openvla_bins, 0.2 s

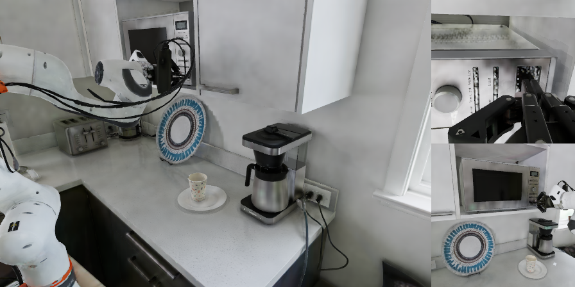R -128 -264 1041, 64 -17 75, -6 96 26, 0. Camera 684, -1 -93 -36

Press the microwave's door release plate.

131 127 130 128 128 128 1
